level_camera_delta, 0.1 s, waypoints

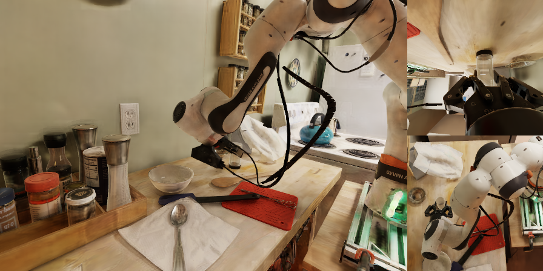R 148 260 795, 64 54 54, -64 0 77, 48. Camera 323, 1 23 97, 100 -5 0

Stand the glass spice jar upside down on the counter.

R505499502498500501516
